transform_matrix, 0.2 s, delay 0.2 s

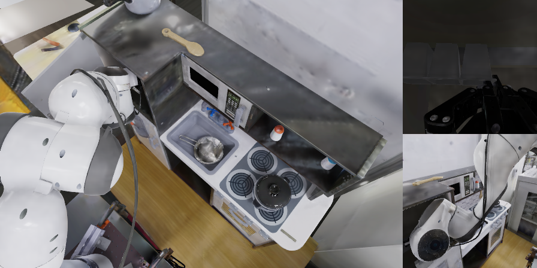R 668 336 127, 83 -6 -56, 7 100 0, 9. Camera 272 -244 952, 34 29 -89, 65 -76 0
matrix: -0.559 0.073 0.826 0.668 0.037 0.997 -0.063 0.336 -0.828 -0.005 -0.560 0.127; gripper: 0.009

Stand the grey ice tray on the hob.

matrix: -0.564 0.060 0.824 0.648 0.040 0.998 -0.045 0.338 -0.825 0.008 -0.565 0.141; gripper: 0.000
